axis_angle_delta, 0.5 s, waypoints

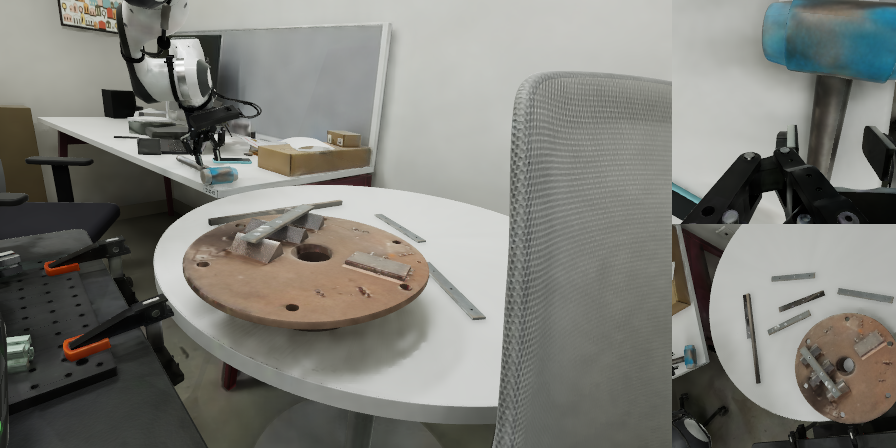R 514 652 58, 23 20 -95, -96 -13 -25, 48. Camera 150 -499 298, 57 75 -34, 81 -58 9

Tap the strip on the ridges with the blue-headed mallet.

position: 0.6 0.6 -3.7; rotation: 0.28 -0.51 -0.82 2.6; gripper: 4.8
